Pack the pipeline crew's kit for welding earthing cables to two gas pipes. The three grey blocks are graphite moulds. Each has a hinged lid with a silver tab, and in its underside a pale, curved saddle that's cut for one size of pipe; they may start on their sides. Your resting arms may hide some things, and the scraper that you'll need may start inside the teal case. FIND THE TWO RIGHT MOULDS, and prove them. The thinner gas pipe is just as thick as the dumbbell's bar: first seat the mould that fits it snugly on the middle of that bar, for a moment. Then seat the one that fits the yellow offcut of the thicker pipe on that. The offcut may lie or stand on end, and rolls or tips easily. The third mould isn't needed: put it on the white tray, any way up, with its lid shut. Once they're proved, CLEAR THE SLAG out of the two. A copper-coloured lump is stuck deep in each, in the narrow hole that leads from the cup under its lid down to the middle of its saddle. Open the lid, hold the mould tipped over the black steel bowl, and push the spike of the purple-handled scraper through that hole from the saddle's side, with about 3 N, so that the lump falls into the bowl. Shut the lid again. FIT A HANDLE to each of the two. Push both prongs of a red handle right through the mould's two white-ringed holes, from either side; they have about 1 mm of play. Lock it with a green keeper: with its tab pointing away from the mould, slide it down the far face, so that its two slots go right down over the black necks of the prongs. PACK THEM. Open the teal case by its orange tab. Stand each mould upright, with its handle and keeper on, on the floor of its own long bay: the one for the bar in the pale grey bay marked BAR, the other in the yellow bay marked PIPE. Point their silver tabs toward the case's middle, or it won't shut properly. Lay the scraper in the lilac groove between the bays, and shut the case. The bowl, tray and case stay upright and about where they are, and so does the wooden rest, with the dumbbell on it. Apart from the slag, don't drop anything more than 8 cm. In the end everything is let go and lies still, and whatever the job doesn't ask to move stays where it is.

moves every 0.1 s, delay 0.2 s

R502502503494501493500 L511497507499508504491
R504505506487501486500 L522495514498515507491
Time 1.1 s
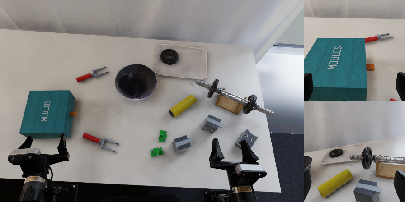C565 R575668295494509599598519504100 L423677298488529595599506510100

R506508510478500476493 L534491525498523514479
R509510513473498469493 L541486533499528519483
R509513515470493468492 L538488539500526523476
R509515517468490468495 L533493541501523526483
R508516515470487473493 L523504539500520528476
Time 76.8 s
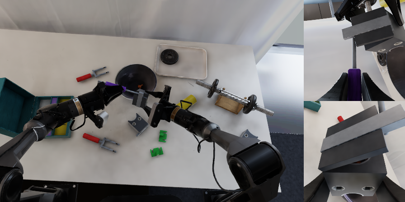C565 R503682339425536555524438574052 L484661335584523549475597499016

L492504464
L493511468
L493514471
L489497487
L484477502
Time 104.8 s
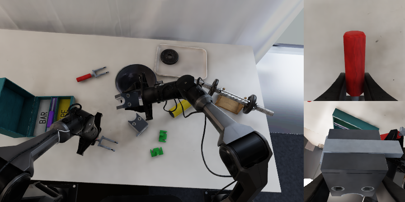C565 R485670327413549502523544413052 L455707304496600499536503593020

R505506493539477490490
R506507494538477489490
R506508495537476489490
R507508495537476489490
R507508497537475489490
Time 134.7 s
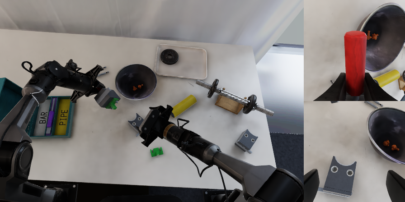C565 R504690319443565551553482583081 L460679346542587528571450550020

R502516493489508501500 L413503486498518536490
R499506496495504501500 L413507485495518535490
R497500498 L416519484488517531490
R497499499 L419529484483517529490
R497498500 L427541483478516524490
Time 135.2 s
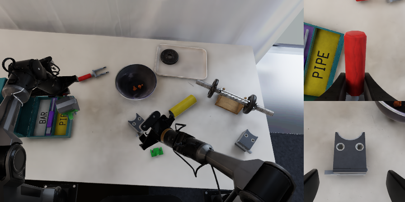C565 R507700314451575544566499575081 L429681341508597523594485530020

R497498500 L434548481475515520490
R497498500 L448541483478513515490
R497498500 L460531486482511511490
R497498500 L475517492489507507490
R498498500 L485508496494505505490
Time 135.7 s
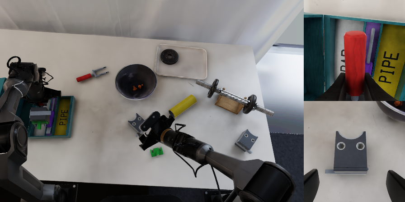C565 R507700314451575544566499575081 L401697334480598498598520509020

R498498501 L490503497496504503490
R498499501 L491502497497503503490
L492502497497503503490
L492503497497503503490
L493502498497502502490
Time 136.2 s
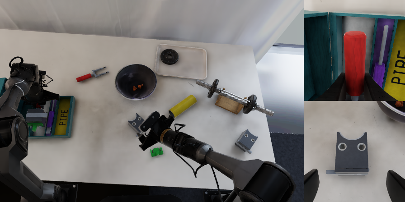C565 R506700314451575544565499576081 L398699333477597495597523505020

L495502498
L498501499
hold
hold
hold
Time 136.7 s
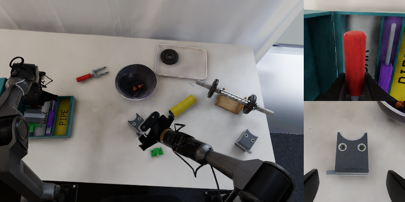C565 R506700314450575544565498576081 L396700333475597493597525502020

L500503500500501501490
L499506500
L499506500
L500506500
L501505500
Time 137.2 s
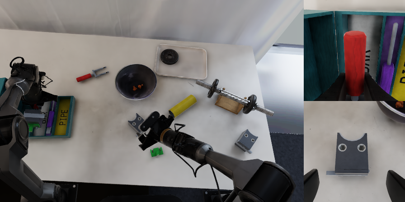C565 R506700314450575544565499576081 L395700333474596492596526501020

L501507500
L501509499
L501510499
L501511500
L501512500
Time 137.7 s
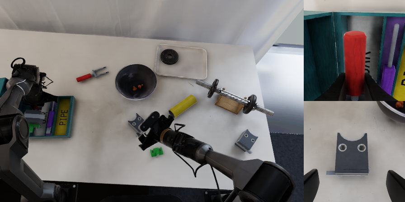C565 R506700314450575544565499576081 L395702333474596492596526501020

L501511500
L502510500
L504510500
L506509500501500499490
L508508500501500498490
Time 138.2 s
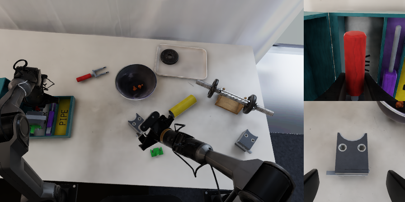C565 R506700314450575544565499576081 L395705333474596492596526501020

L506508500502500491490
L504509500502500484490
L503508501502501485490
L499506502502500487490
L498505502502500489490
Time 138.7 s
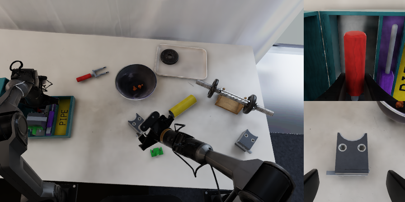C565 R506700314450575544565499576081 L396707332483598493599517500020

L499504501502499491490
L500505501501499492490
L498505501501500494490
L498504502501500495490
L498506502501500497490
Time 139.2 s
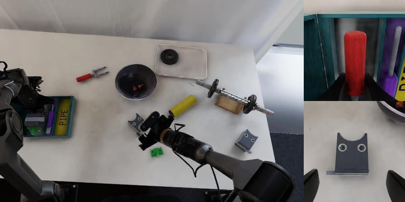C565 R506700314450575544565499576081 L395709332496600494600505501020

L499507503
L499506503
L499506503
L499507504
L499506504
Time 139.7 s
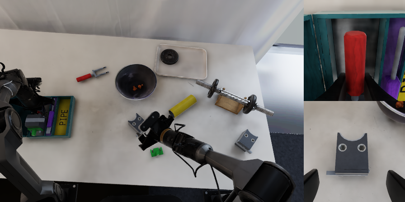C565 R506700314450575544565499576081 L395712332499600492600501501020

L499505503
L499503503
L499502502
L499502502
L499502502
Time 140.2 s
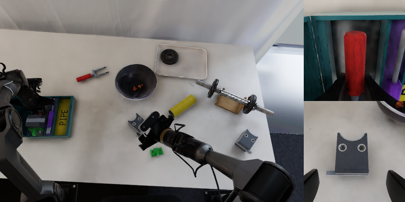C565 R506700314450575544565499576081 L395713332499600492600501501020

L500502502
L500502501
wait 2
R496505503 L499501503
R491511507500500501500 L499500506
R486517511501500502500 L499500508
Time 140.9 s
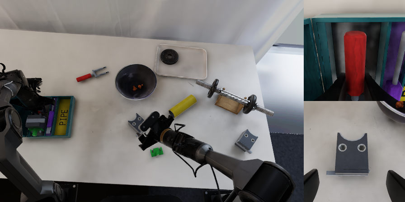C565 R506700314450575544565499576081 L395713333499600493600501501020

R485519512 L499500510
R486517512501501502500 L499500512
R488513510 L499500511
R490510508 L499500509
R492508506 L500500507
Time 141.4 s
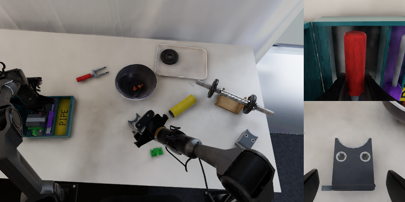C565 R501707318449574544566500575081 L395713334500600493600500501020

R495505504 L500500507
R496505504 L500500507
R496505504 L500500507
R495505504 L500500506
R495506504 L500500503
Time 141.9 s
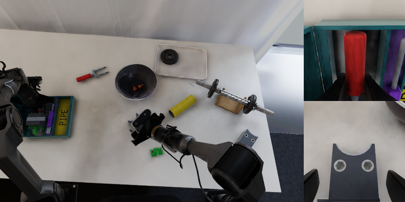C565 R498711321449574544566500575081 L395713335500600493600500501020

R496504503 L500500502
R498502502 L500500502
L499500502
L499500502
L499500502
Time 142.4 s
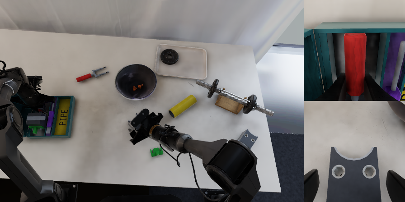C565 R497713322449574544566500575081 L395713335500600493600500501020

R500500500500500501460
R500500500500500500460
R500500500500500500460
R501501500500500500460
R501501500500500500460
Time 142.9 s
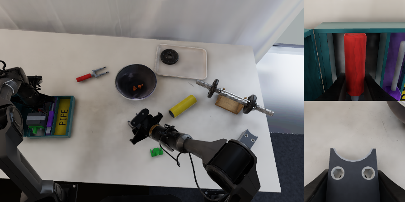C565 R497712322448573545566500575052 L395713335500600493600500501020

R501501500500500500460
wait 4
R500491499
R500481499 L499501501
R500470499 L500501501500500500515
R499460501 L500501501500500500515
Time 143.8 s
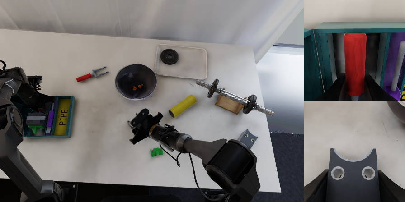C565 R497712322449573544566500575052 L395713335500600493600500501020

R497464503 L500488501500500500512
R497473504 L502475495
R498482503 L517463503501499495505
R498485503 L532455512505499492505
R498485504 L550459522510499487508
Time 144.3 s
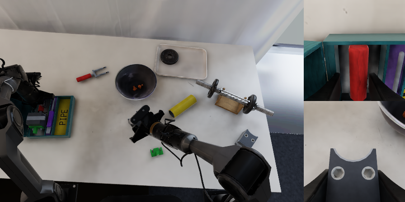C565 R497704321450574544566500575052 L393710339498600497600502501035

R497486504 L564466528513498483506
R497486504 L570469529514498481509
R497487504 L570468529515498481507
R497487504 L569464528515498481506
R497489504 L568461527515498480500
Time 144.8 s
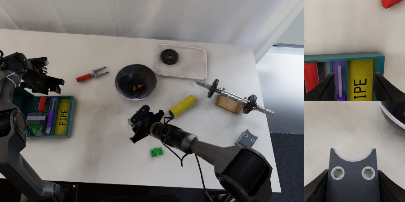C565 R497703321450575543566500576052 L413696351515598514599485501048

R499494502 L561460521516507486500
R500498501 L554460516517516493500
L531471505515526505500
L511481497513531514500
L493491490509534520500
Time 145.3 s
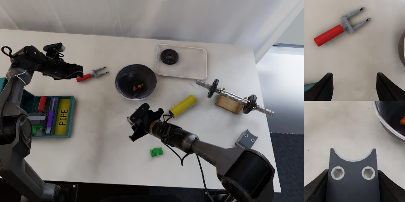C565 R497700322449573545566500575052 L437683363533588534594470487051

L481497486507534524500
L477500485504536525500
L475502484502536525500
L477510488500538521500
L478518491498540516500
